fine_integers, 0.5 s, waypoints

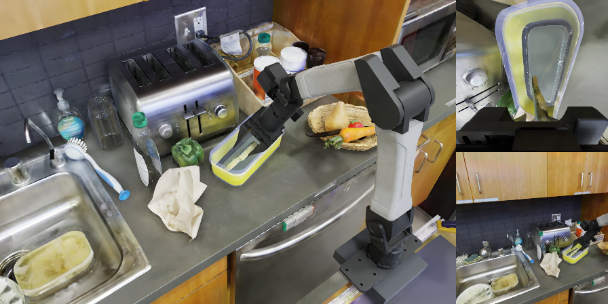R 395 89 90, 37 33 -87, -85 -26 -46, 36. Camera -169 530 799, 58 -41 -71, -58 -82 0
39520,8914,8998,-21596,15085,-1658,3608

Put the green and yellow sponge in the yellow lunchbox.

37174,8630,15578,-23147,13166,-3857,3606
